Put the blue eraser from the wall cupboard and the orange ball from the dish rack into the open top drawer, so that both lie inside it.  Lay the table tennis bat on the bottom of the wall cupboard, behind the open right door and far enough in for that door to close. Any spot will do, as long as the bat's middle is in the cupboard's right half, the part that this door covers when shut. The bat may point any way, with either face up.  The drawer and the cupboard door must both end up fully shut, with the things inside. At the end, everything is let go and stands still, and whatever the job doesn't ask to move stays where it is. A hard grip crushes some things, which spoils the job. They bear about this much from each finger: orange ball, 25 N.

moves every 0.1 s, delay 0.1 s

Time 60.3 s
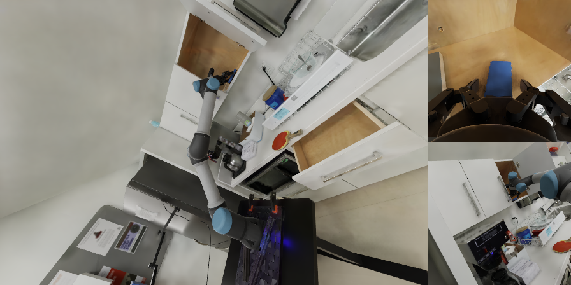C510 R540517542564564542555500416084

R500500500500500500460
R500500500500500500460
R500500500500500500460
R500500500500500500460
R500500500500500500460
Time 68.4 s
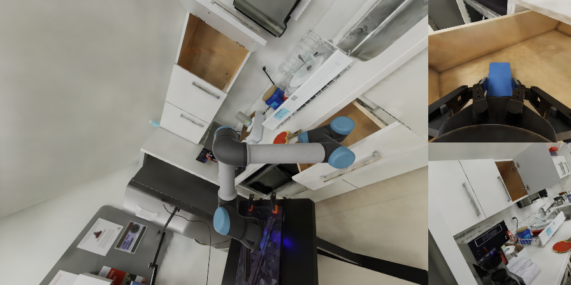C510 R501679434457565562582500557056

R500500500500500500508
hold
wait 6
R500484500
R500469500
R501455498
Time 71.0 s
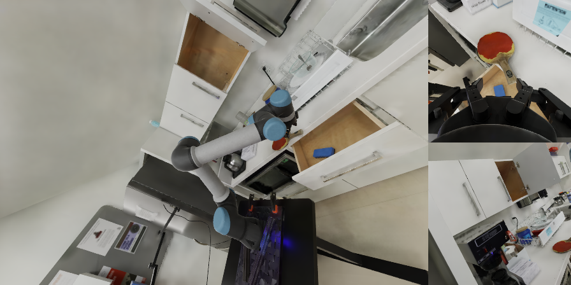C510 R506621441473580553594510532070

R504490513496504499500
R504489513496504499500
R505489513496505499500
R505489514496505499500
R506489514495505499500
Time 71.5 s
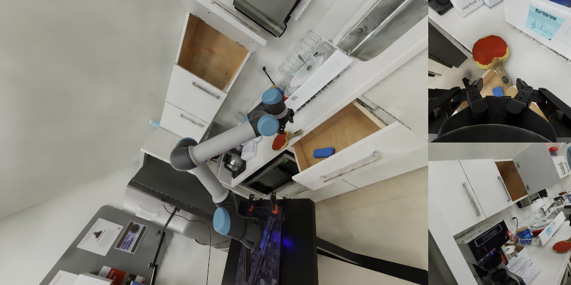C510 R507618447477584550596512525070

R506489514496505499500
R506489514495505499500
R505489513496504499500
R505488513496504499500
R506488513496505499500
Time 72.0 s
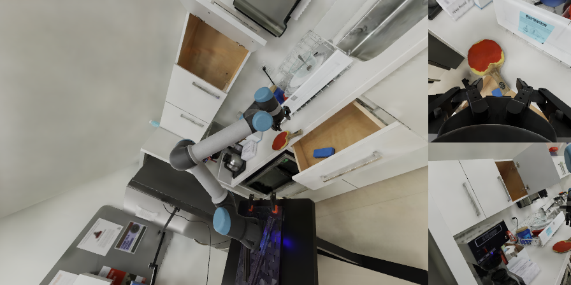C510 R508614453480587545598513517070

R506488514496505499500
R506489514495505499500
R506488514496504499500
R506488514496505499500
R506488513496504499500
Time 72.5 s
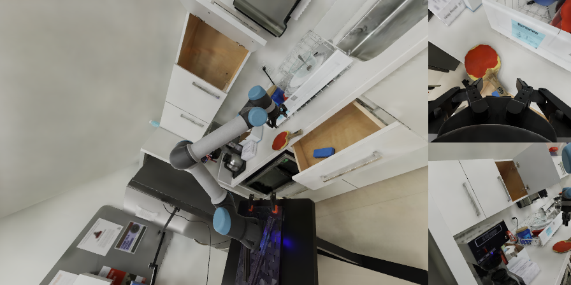C510 R510611459484590541599514509070

R505489513496505499500
R506489514496505499500
R505489514496505499500
R506488514495504499500
R505490514495504499500
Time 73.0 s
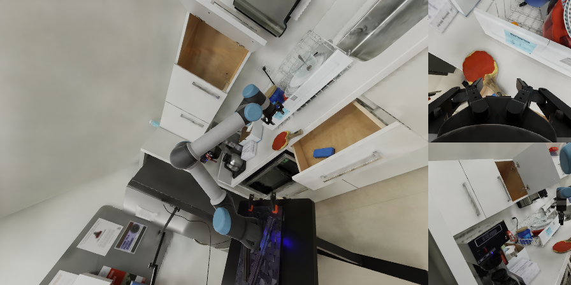C510 R512607465487593536599513501070

R505490514496505499500
R505492513496505499500
R505491513496505500500
R505491514496505500500
R505491514496505500500
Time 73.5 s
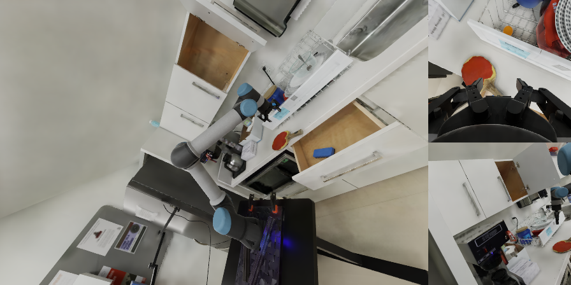C510 R513603472490595530599512493070

R505492514496504499500
R505492514496504500500
R504493514496505500500
R504493513496505500500
R504493513495505500500
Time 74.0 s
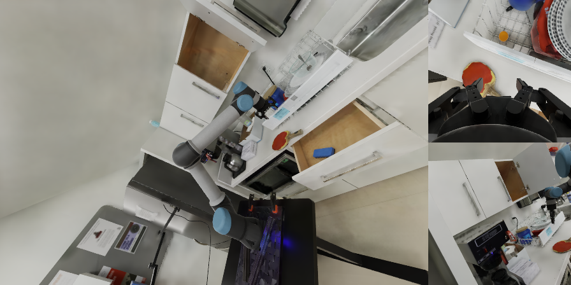C510 R515599478493597525598511485070

R505492514495504500500
R505492514496505500500
R505492514496505500500
R504493514496505500500
R505493514495504500500
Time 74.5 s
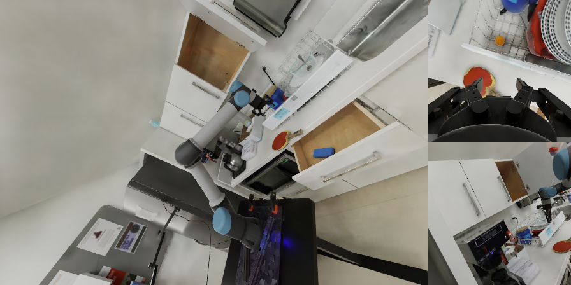C510 R517596484495598518597509477070

R504493513496504500500
R504492513496505500500
R504492514496505500500
R505493514496505499500
R505493514496504500500
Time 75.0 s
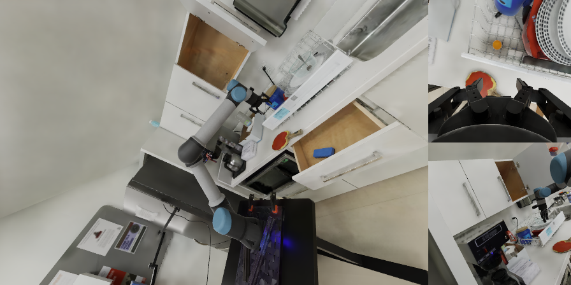C510 R518592490497599512595507469070

R504493514496505500500
R504492514496504500500
R504494512496504500500
R503496508497503500500
R503496508497503500500
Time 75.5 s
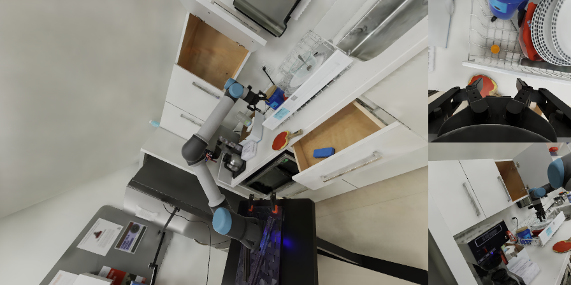C510 R520589495497600506593505463070

R502496508497503500500
R503495509497503500500
R502497508498503500500
R502497507
R502497506498502500500
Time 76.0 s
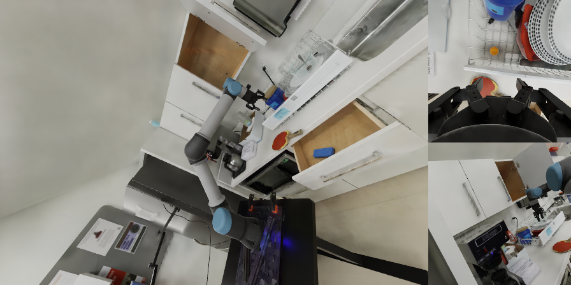C510 R520587499498600503591503459070

R502497506
R502498506498502500500
R502498505
R502498504498502500500
R502498504
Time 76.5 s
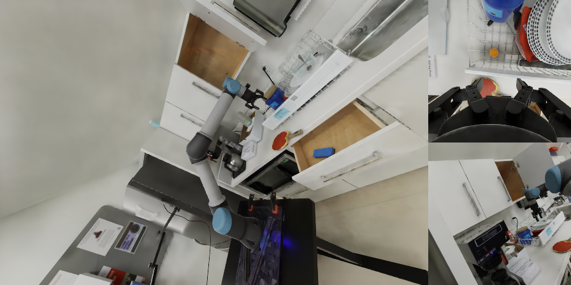C510 R521586501498600501590502457070

R501499504
R501499503499501500500
R501499503
R501499503
R501500503500501500500
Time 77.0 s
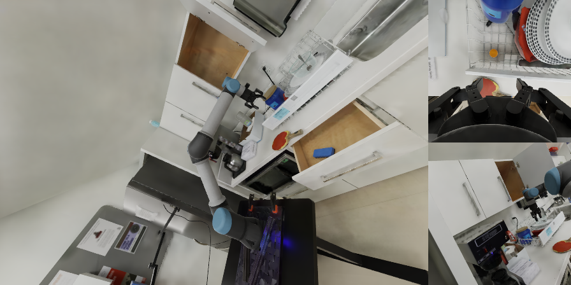C510 R521585502498600499590501456070

R501500503
R501499503499501500500
R501499503
R501499503499501500500
R501500503
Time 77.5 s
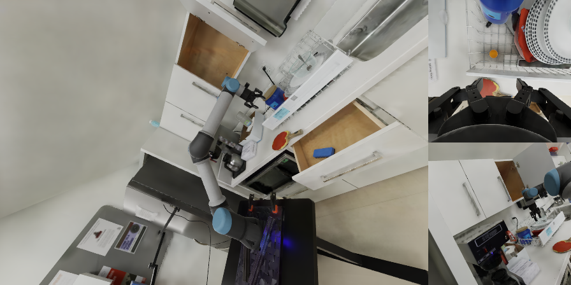C510 R522584503498600498589501455070

R501499503499501500500
R501499502
R501499502
hold
hold
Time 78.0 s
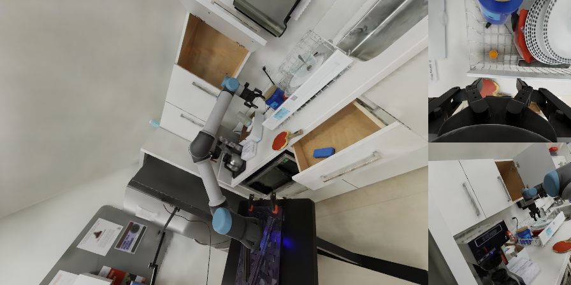C510 R522584504498600497589500454070

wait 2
R502530510501502501500
R503593531505504504500
R497649546508506507500
R495612534506504505500
R491577520504502504500
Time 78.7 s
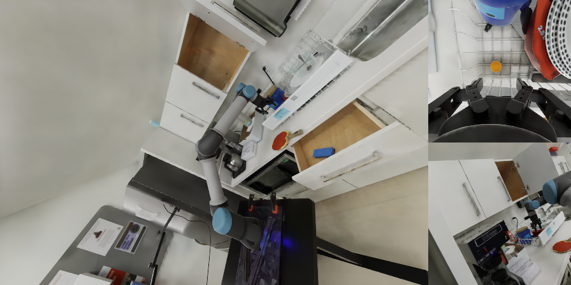C510 R522617515493600503586507450070

R496529507
R496522505
hold
hold
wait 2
R500503501500500500478
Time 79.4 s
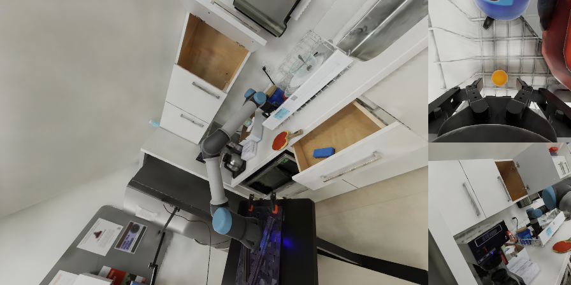C510 R520630518491599505585511449070

R499505501500500500478
R499508501500500500479
R499507500500500500493
R500507500
R499507500
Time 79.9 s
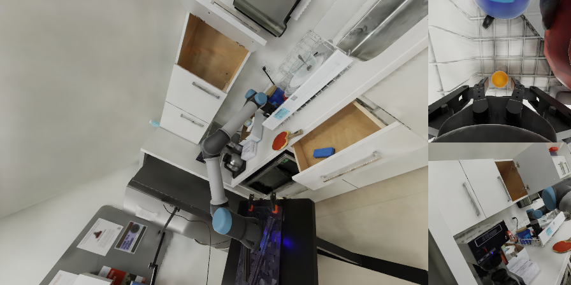C510 R520632518491599505585511449048

R499508500
R499507500
R499507500
R499506500
R499506500
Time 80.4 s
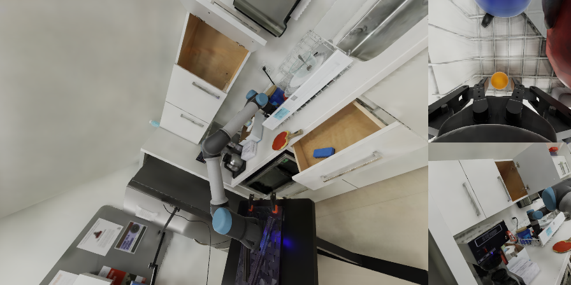C510 R519634518491599505585511449048

R499506500
R499506500
R499506500
R499505500
R499505500
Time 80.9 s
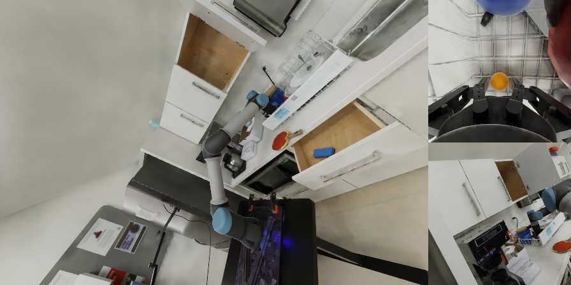C510 R519636518491599505585511449048

R499505499
R499506499
R499506500
R499505500
R499505500
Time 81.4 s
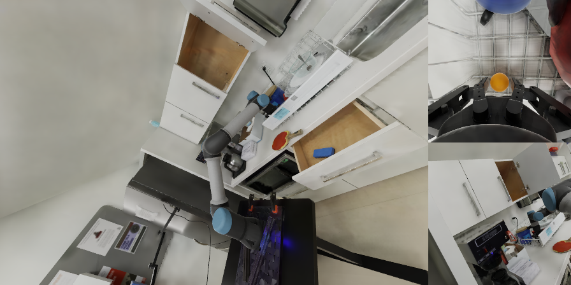C510 R519637518491599505585511449048

R499504499
R500503500
R500502500
hold
hold
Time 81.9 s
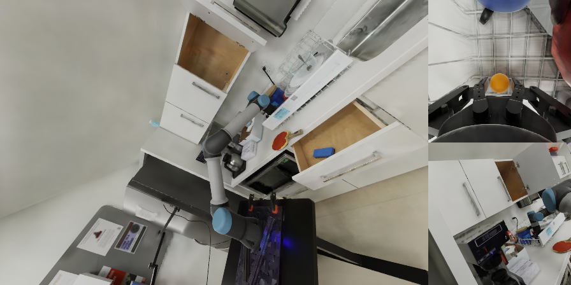C510 R519638518491599505585511449048

hold
R500501500500500500489
R500501500500500500489
R500501500500500500490
hold
hold
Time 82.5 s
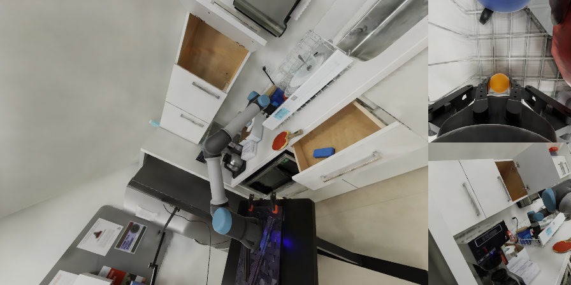C510 R519638518491599505585511449037

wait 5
R501485499
R502469498499500499500
R504453496499499498500
R505446496499498497500
R505437495499497497500
R506430494499496496500
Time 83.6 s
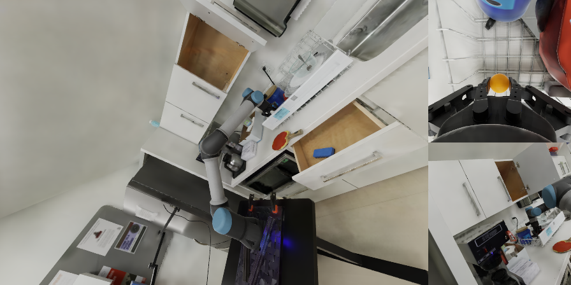C510 R520621517492600503587508451037

R504431485499496496500
R503436478499497496500
R499446462500498496500
R498452453501499496500
R496457444502499497500
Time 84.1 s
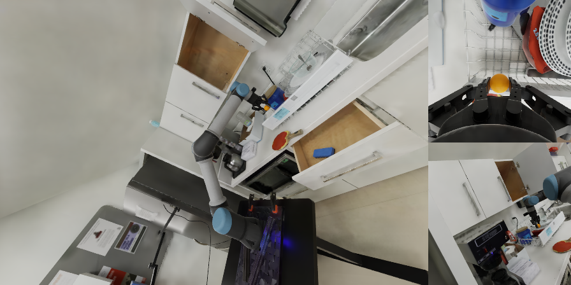C510 R520599508496600502589504455037

R496458443502499497500
R495459442501499497500
R495460442501499497500
R496459443501499497500
R495460442502499497500
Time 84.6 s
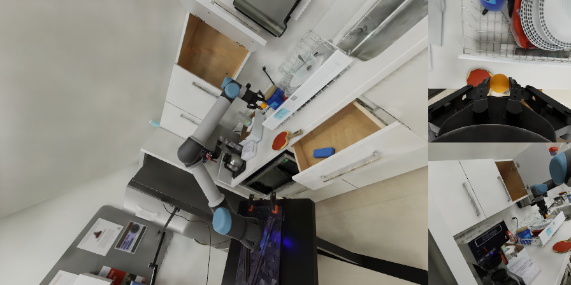C510 R519581480500600504590502456037

R495460443502499497500
R494461443502499498500
R496473463
R497486483
R499496498
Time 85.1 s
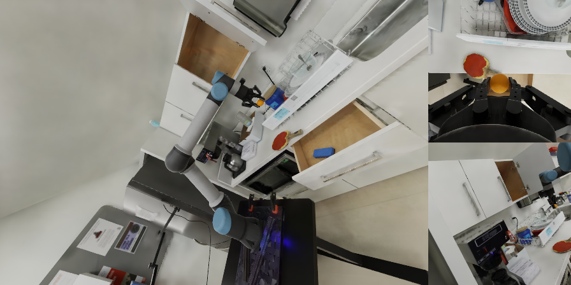C510 R518569461502600506591501458037

R499496499
R499495499
R499495499
R499497499
hold
hold
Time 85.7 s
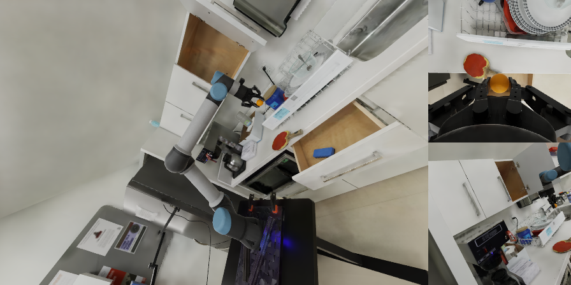C510 R518568461502600506591501458037

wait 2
R503505498
R512523492
R522549482
R531577471
R533598462499500500500
R530615453
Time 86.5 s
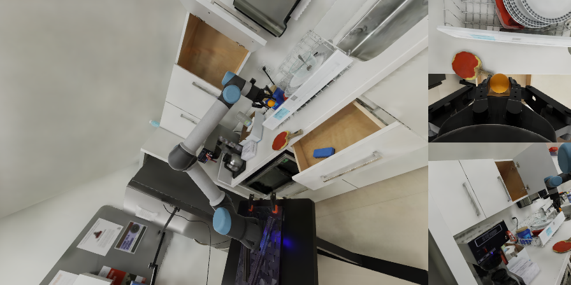C510 R528591452503600507591500458037

R521626446
R511631441
R498629440
R487622442499500501500
R477611447
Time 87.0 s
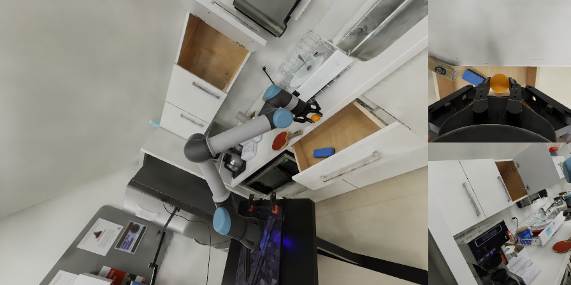C510 R533646427504600506591499458037

R472596454
R470579463
R473559473
R481537484
R490518493
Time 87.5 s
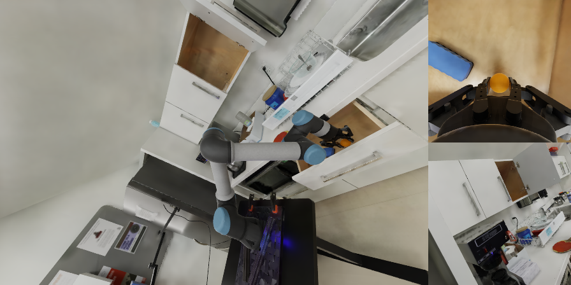C510 R523678410504600505591499458037

R496507498
R498504500
R498504500
R498503500
R499502500
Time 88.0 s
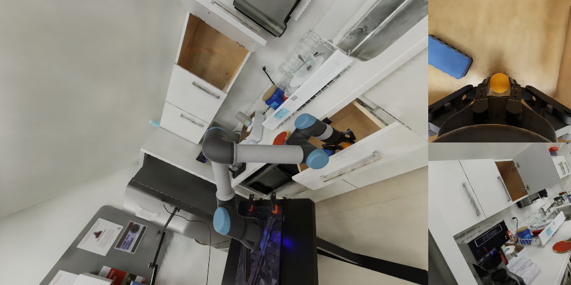C510 R522679410503600505591499458037

hold
hold
hold
hold
R500500500500500501533
R500500500500500501533
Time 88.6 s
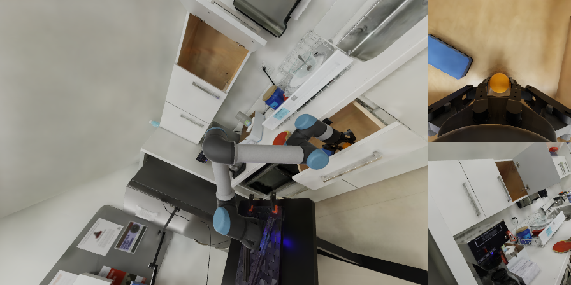C510 R522680410503600505591500458038

R500500500500500500532
R500500500499500500521
R500500500500500500509
hold
hold
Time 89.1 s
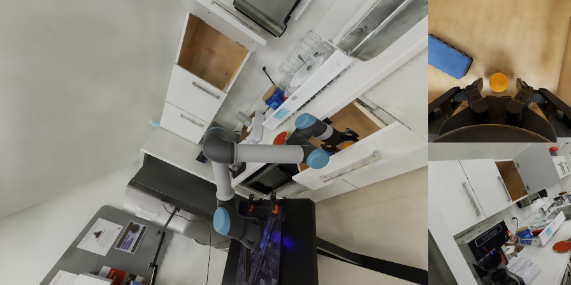C510 R522680410502600505591500458070

hold
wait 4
R500479501
R500458501
R499443498
R498443495501500499500
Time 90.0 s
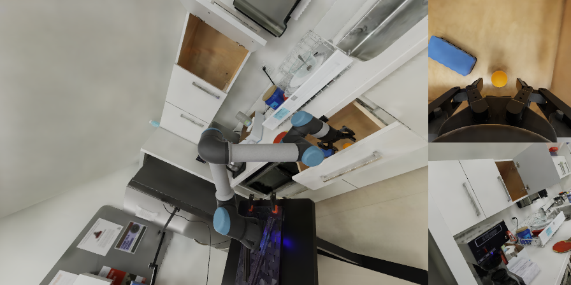C510 R522669410502600505591500458070

R492449485505500497500
R487454477509500495500
R481461467512500493500
R480462463513500492500
R478464459514500492500
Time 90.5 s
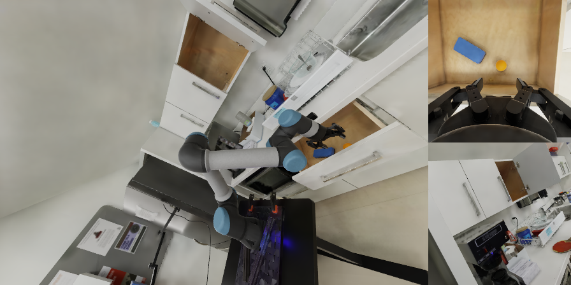C510 R517651401507598516591500458070

R478464459515500492500
R478464459515500492500
R478464460515500492500
R478464460514500492500
R477464460514500492500
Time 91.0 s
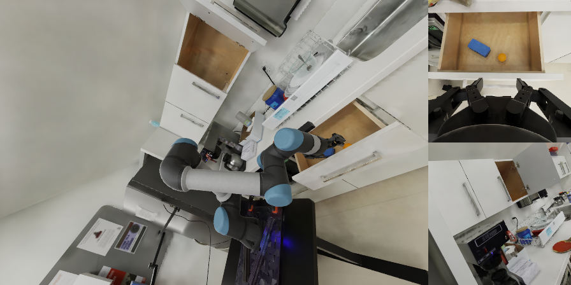C510 R506634381518589541591501458070

R485476474509500495500
R494488488504500497500
hold
hold
hold
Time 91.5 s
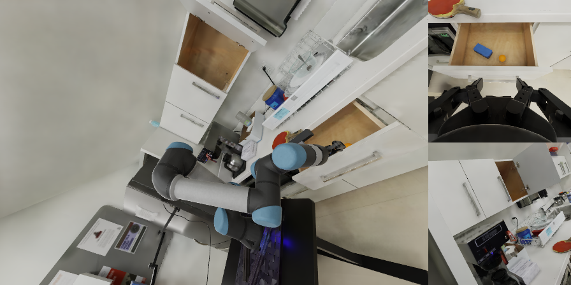C510 R503629374522585548591500458070

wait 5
R502510499
R506538496503500499500
R508573494506500498500
R505601496508500497500
R499608501508500496500
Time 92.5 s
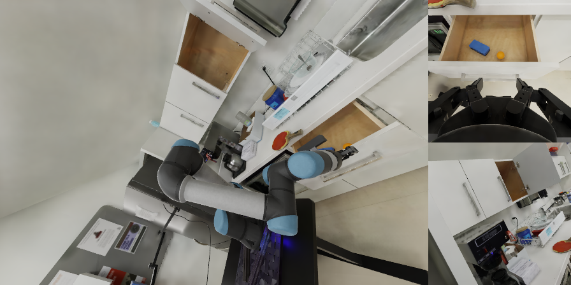C510 R505649373524581553591500458070

R493596506507500496500
R492566507505500497500
R495531504
R498509501
hold
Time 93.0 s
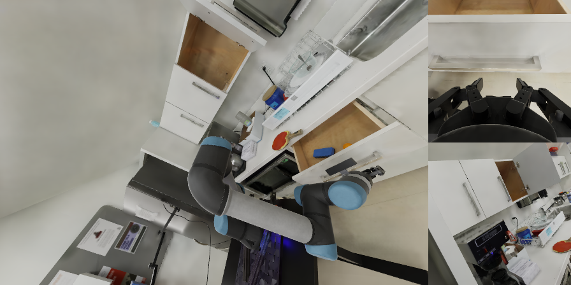C510 R502676375527577558591500458070

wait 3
R503501505
R506501511
R508501515
R508501516
R508501516
R508501516
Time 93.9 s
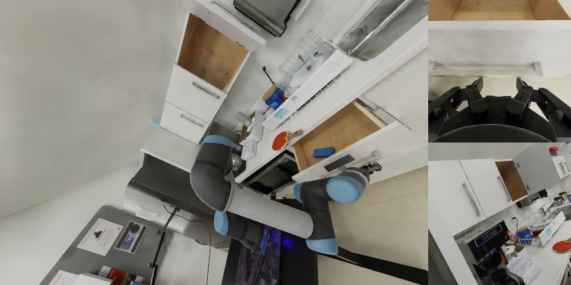C510 R505676380527577558591500458070

R508501517
R507501516
R507500517
R507500517
R508500518
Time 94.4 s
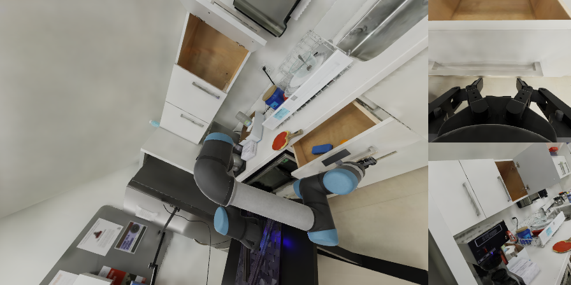C510 R508676385527577558591500457070

R508501517
R508501517
R508501517
R508500518
R508500517
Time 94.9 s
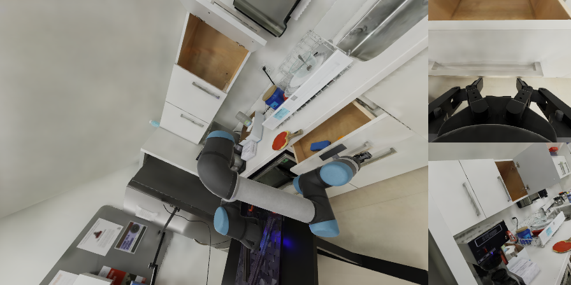C510 R511676393527577558591500457070

R508500517
R508500517
R508500517
R508500517
R508501517
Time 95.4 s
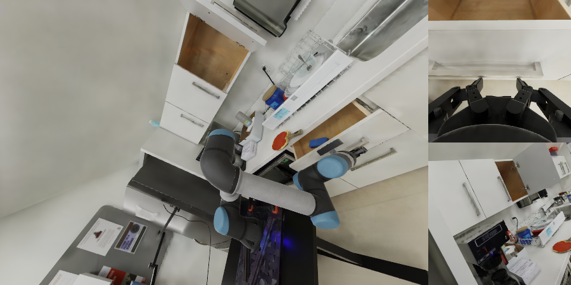C510 R514676399527577558591500458070

R508501518
R508500518
R508500517
R508500517
R508500517
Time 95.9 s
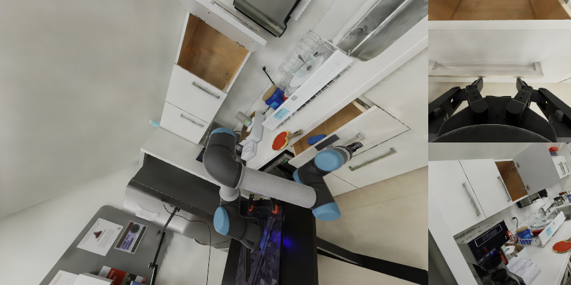C510 R518676406527577558591500458070

R508500517
R508500517
R508501517
R508501517
R508500517
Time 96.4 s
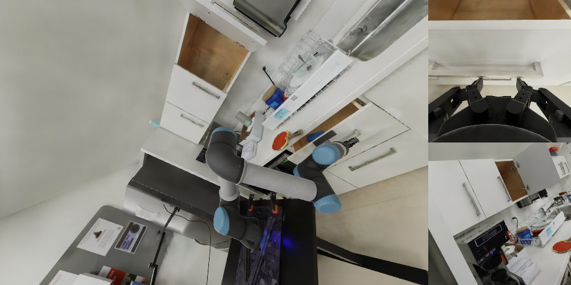C510 R520676412527577558591500458070

R507500517
R507500517
R508500517
R508500517
R508501517
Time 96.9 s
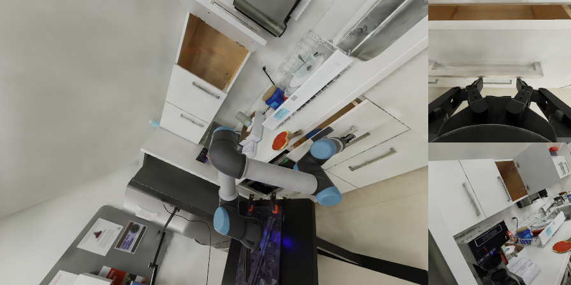C510 R524676420527577558591500458070

R508501517
R508500517
R507500517
R507500516
R505500511
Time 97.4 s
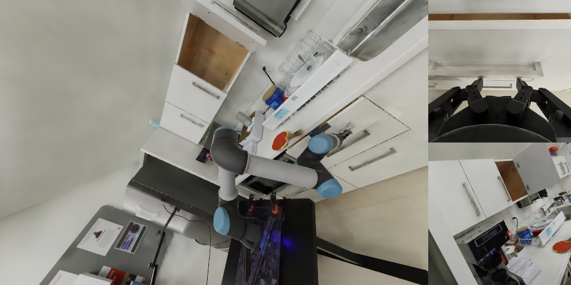C510 R527676426527577558591500458070

R504500511
R504501511
R506501513
R505501512
R504500511
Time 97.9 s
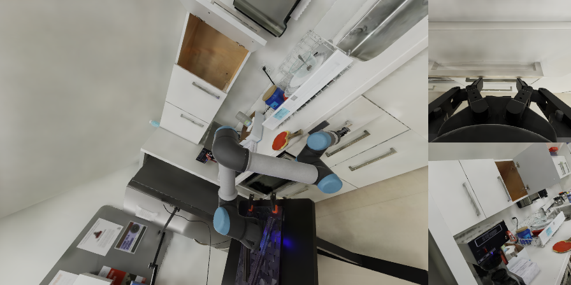C510 R529676430527577558591500458070

R504500510
R504500509
R503501509
R503501508
R502501508
